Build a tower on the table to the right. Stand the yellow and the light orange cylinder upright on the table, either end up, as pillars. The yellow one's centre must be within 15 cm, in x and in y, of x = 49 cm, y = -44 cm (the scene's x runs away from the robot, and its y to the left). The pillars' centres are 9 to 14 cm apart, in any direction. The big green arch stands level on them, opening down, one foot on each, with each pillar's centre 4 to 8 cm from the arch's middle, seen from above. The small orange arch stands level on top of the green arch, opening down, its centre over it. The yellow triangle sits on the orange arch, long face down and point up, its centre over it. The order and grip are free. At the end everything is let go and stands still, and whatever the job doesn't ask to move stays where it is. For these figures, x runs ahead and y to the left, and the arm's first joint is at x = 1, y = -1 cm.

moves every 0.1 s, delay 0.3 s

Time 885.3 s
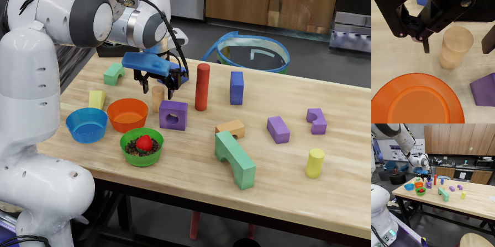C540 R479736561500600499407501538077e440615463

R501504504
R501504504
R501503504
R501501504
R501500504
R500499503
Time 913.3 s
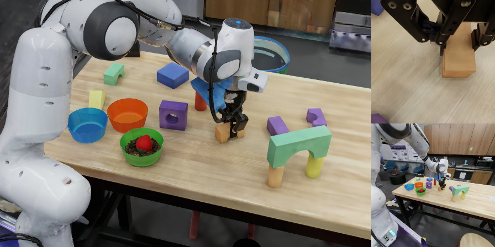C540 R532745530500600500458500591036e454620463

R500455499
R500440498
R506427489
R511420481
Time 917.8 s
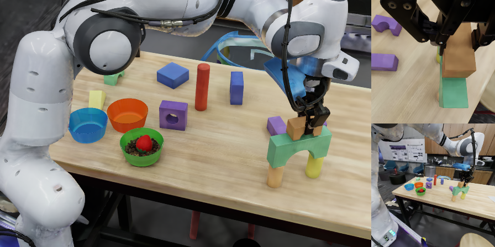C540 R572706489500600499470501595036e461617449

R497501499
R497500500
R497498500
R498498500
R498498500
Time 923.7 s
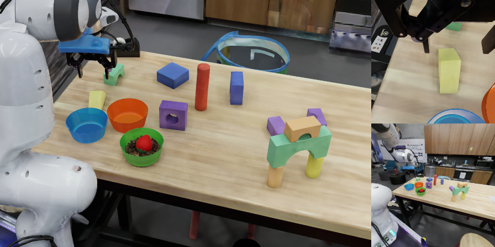C540 R432725568500600501400500508078e429611457

R500499498
R500499498
R500499498
R500499498
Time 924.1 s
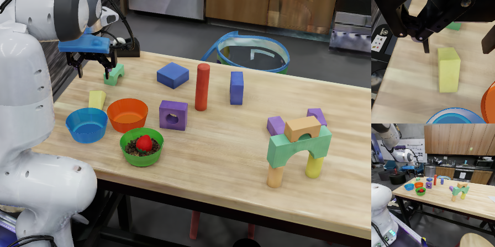C540 R432725568500600500400500509078e429611458

R500499498
R500499498
R500499498
R500499498
R500499498
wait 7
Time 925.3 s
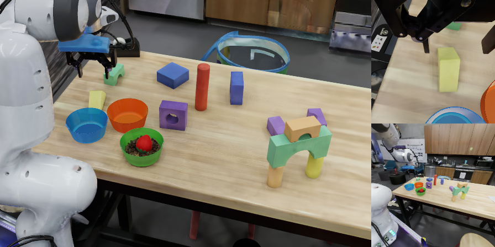C540 R432724567500600500400500508078e429611457

hold
R499513501
R499527502500498500500
R499540503
R499549506
R499548508
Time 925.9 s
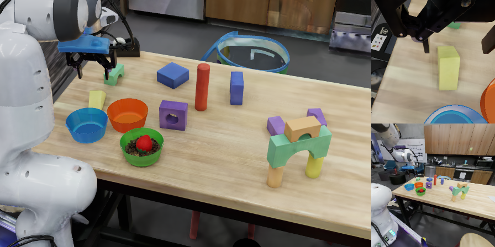C540 R432725566500600499400500508078e429611457

R499543509
R500534510
R500527510
R501518510
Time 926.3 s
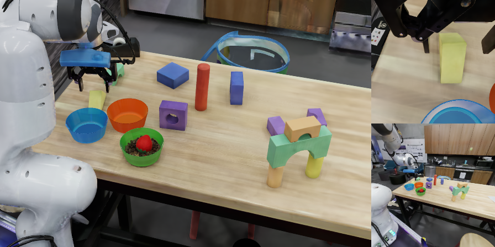C540 R432737565500600498400500507078e430613461

R501512509
R501507509
R501505508
R501505508
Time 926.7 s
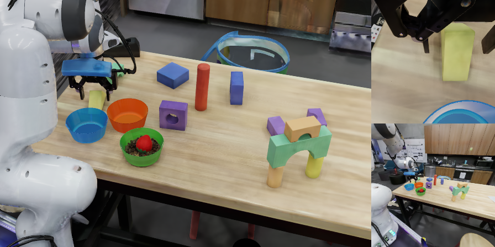C540 R431743565500600498400500507078e430615465

R501505508
R500505507
R500505505
R500503504
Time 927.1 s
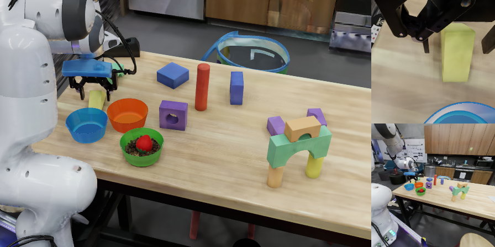C540 R432744566500600499400500507078e430616466

R500501503
R500499503
R500498502
R500499501
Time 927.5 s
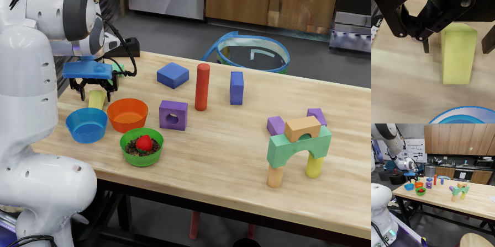C540 R432745567500600500400500507078e430616467

hold
hold
hold
R500500499500500500460
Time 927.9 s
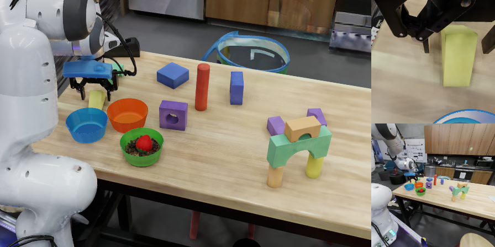C540 R432745567500600500400500507078e430616467

R500499500500500500460
R500499500500500500460
R500499500500500500460
R500499499500500500460
R500499499500500500460
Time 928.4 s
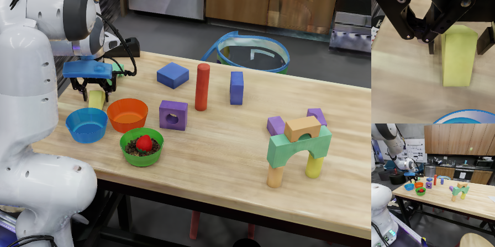C540 R432745567500600500400500507060e430616467

R500499499500500500464
R500499499500500500464
R500486499500500500464
R500473499
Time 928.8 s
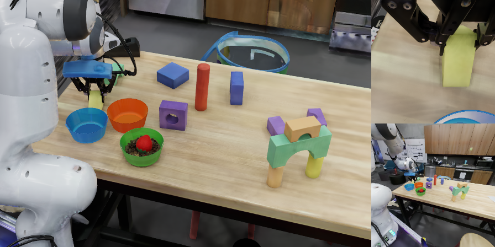C540 R432745567500600500400500507036e430616467

R503453496
R505436493
R519427482499503501490
R533425473499507501490
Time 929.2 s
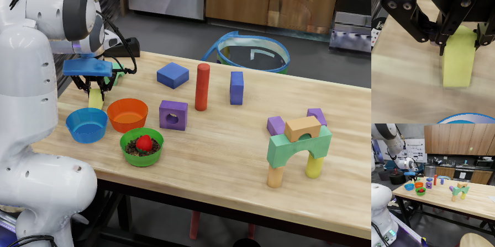C540 R432742568501600501400501507036e430615465

R549437461499512502490
R559449455500515503490
R564465449500517504490
R564475446500518504490
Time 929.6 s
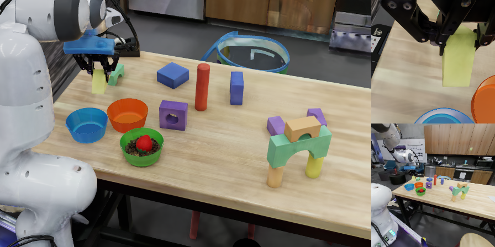C540 R439723566503600500401503511036e430611456

R563481445500518504490
R562483445500518504490
R561482446501518504490
R561482448501518504490
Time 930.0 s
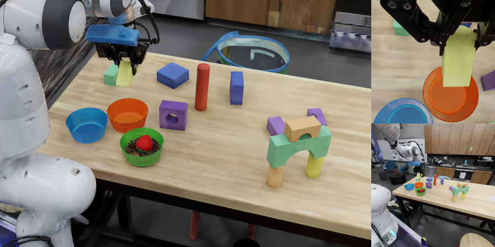C540 R462711555504600500405504530036e431607444

R560481449501518504490
R560481450501518504490
R561481452501518504490
R562480454501518503490
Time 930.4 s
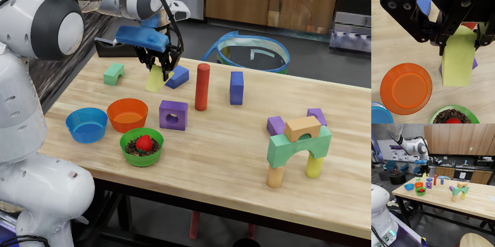C540 R485705540504600499412503548036e432606437

R564479456501518503490
R565479458501517503490
R566480459501517503490
R568481461501517503490
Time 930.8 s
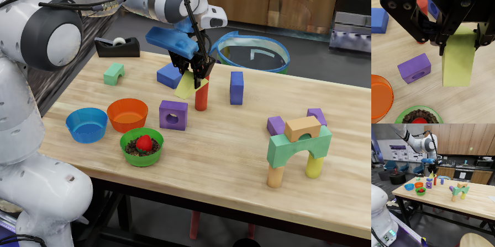C540 R507700525503600499424502565036e434605433

R569483463500518503490
R570484465501518503490
R571484466501518504490
R572485467501518504490
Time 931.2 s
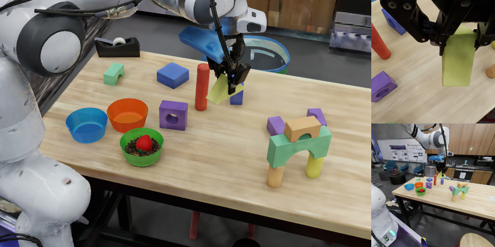C540 R528693511503600499438502579036e437606433

R568489470501516504490
R564493474501515503490
R554500481502512503490
R545506486502509503490
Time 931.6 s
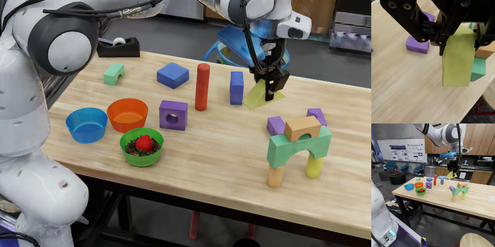C540 R550688497503600499456503590036e444608437

R533512493502505504490
R523516497502502504490
R514518502502500503490
R507518504503498503490
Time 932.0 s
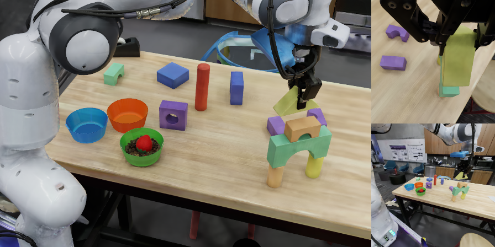C540 R566687488503600498469503595036e453611443

R503512505503498502490
R503506505504497502490
R503503505505497501490
R503501505505497501490
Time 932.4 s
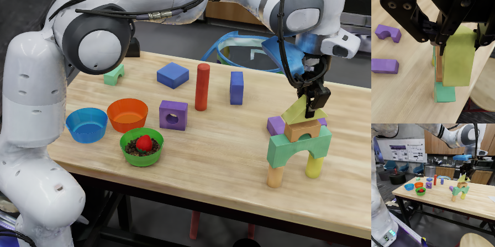C540 R570692487501600496472504596036e457614446

R503501505505498501490
R503501505505498501490
R503502504504498501490
R503502504
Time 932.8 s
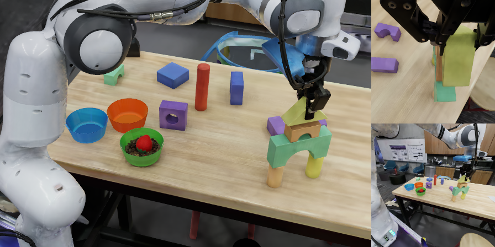C540 R570693487501600496472504596036e458614447

R502502504
R501501503
R500501502
hold
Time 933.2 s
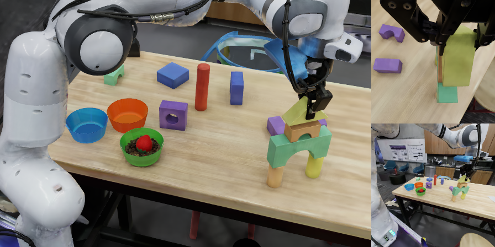C540 R571693487500600500470500595036e458614446

hold
hold
hold
hold
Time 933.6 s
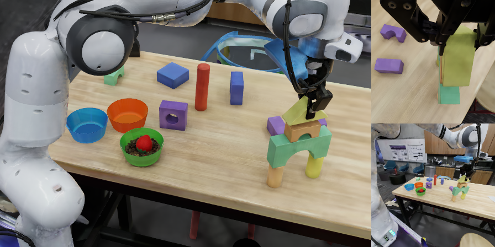C540 R571694488500600500469500595036e459615447

hold
R500502500
R500505501
R500508501
R500511501
R499513500
R499511500
R498508499
R497505499
R496503499
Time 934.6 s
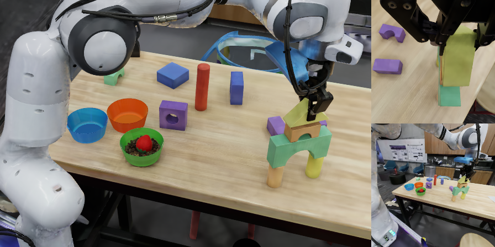C540 R572696488500600500469500595036e459615447

R496503499
R496502499
R496501500
R497499500
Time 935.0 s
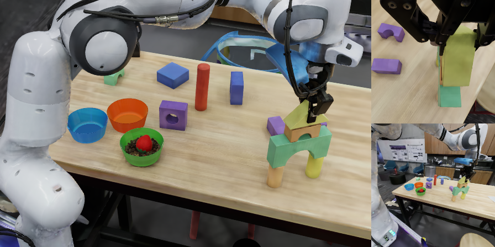C540 R572697488500600500470500595036e460616448

R497498500
R497498500
R498498500
hold
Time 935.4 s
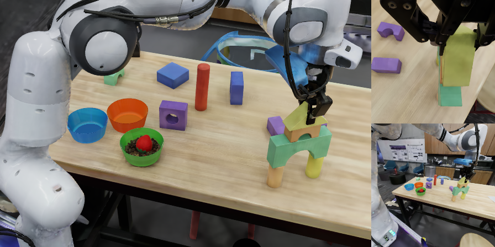C540 R572698488500600500470500595036e460615448

hold
hold
hold
hold
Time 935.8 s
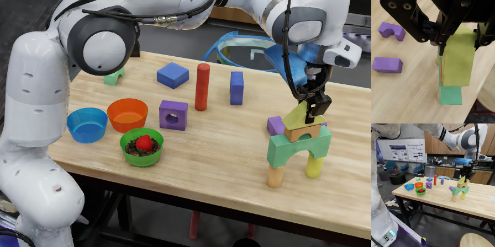C540 R571697488500600500470500595036e459615447

R501500500499500500540
R501500500499500499540
R501500500499500499540
R501500500499500500540
R500490499499500500535
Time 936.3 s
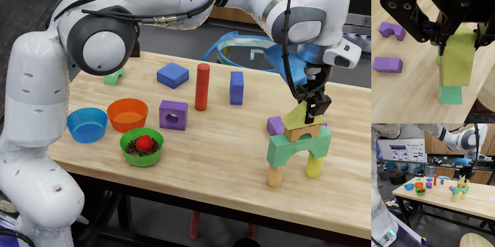C540 R571697488500600500470499595040e459615447

R500480499499500500525
R500466499499500500516
R499454498499500501506
R498447497
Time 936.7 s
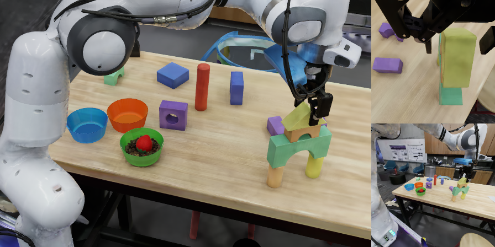C540 R571697488500600501470499595077e459615447

R499445496
R500451494497501501500
R501457494497501501500
R501473494496501502500
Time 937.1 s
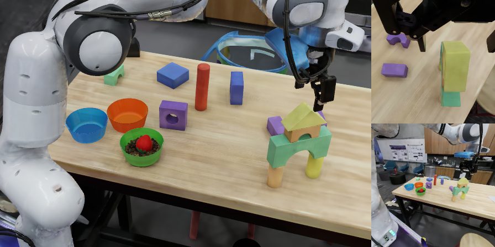C540 R571685490501600502469498595088e458614446

R501485493496502502500
R502495493496502502500
R503499494496502502500
R503500494496502502500
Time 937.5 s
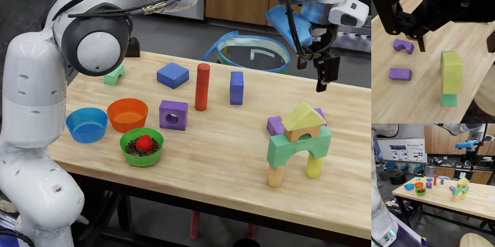C540 R571673490502600503468498595088e457614445

R503500494496502502500
R504499495497502501500
R503499497
R502499498
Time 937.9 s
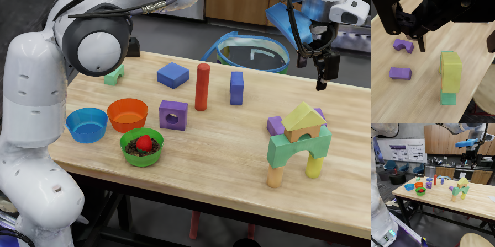C540 R570672489501600502468498595088e458614445

hold
hold
hold
hold
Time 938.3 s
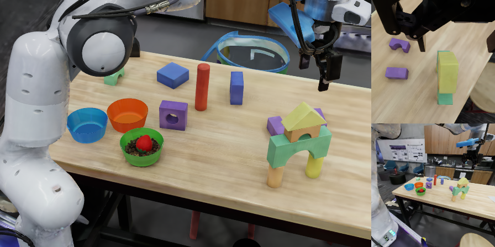C540 R571672488500600500470500595088e459615446

hold
hold
hold
hold
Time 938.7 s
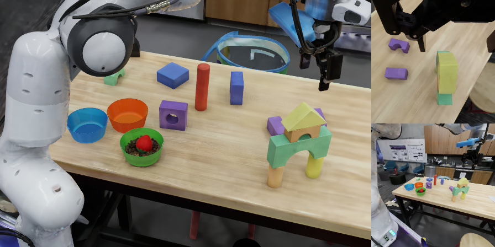C540 R572672488500600500470500595088e460615447

hold
hold
hold
hold
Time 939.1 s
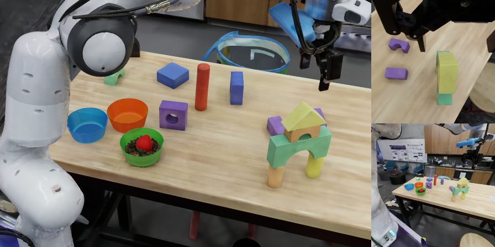C540 R572672488500600500470500595088e460615447

hold
hold
hold
hold
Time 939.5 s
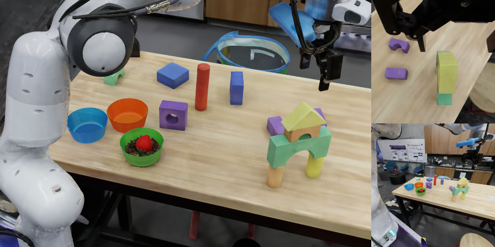C540 R572672488500600500470500595088e460615447

done
